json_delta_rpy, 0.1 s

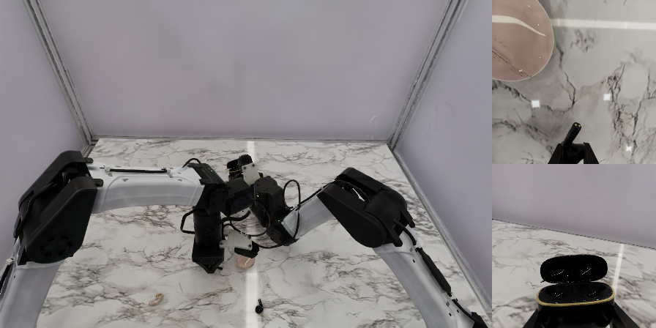R 480 5 70, 90 43 -8, 43 -90 3, 53. L 206 67 36, -16 0 -99, -99 -4 16, 17. Camera -158 -6 673, 75 -1 -66, 0 -100 2

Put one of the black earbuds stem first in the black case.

{"right": {"position": {"x": -3.3, "y": 2.3, "z": -0.3}, "rotation": {"roll": 0.0, "pitch": 0.0, "yaw": 0.1}, "grip": 0.45}, "left": {"position": {"x": 8.0, "y": 9.2, "z": 7.1}, "rotation": {"roll": 0.7, "pitch": 3.0, "yaw": 9.1}, "grip": 0.16}}
